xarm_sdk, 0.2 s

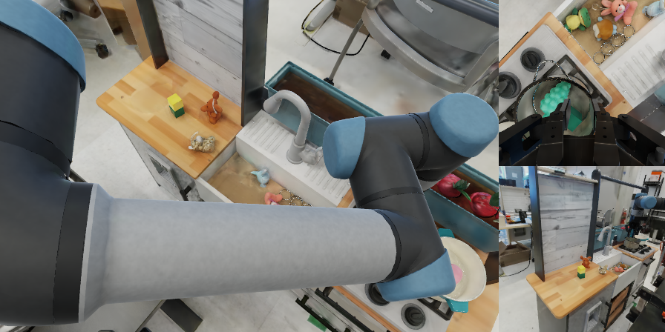R 701 -479 137, 0 1 -100, 64 77 1, 26. Camera 367 -425 741, 35 28 -89, 64 -76 1
arm.set_servo_cartesian([701.1, -479.4, 137.5, 179.6, -0.6, 140.0])
arm.set_gripper_position(257)

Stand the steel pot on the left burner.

arm.set_servo_cartesian([683.6, -481.8, 162.0, 179.6, 0.0, 140.0])
arm.set_gripper_position(259)
